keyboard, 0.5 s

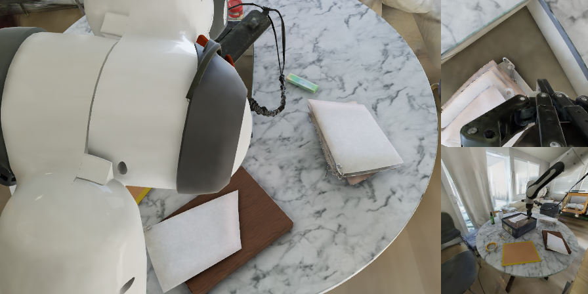R -85 734 648, 0 100 -1, -60 0 -80, 1. Camera 869, -7 83 55, 100 9 0

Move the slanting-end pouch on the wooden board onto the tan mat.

> z15
